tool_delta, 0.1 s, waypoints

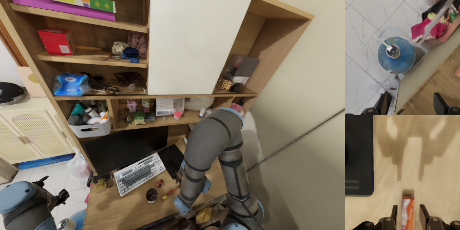R 189 915 338, 0 100 0, 61 0 -79, 33. L -439 749 134, -16 98 8, 47 0 88, 65. Camera 971, 10 61 79, 99 -15 0

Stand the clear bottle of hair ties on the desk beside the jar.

R500501488500500500530 L500500500500500500501
